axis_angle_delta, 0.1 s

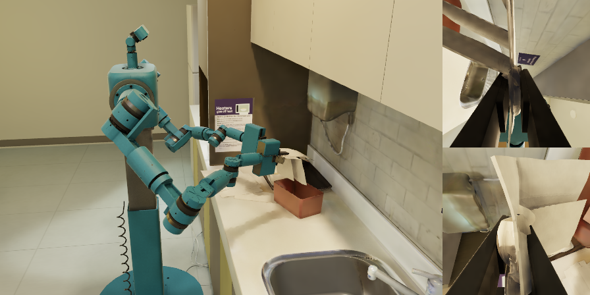R 610 -243 274, 84 52 -15, -16 -4 -99, 9. L 579 -166 277, 60 -80 -6, 16 5 99, 9. Camera 125 -1769 884, 13 93 -34, 99 -14 0

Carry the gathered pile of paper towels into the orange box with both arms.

right position: 0.5 0.0 -0.5; rotation: -0.34 0.94 -0.01 1.5; gripper: 0.3
left position: 0.5 -0.1 -0.6; rotation: -0.24 0.97 -0.01 2.0; gripper: 0.2
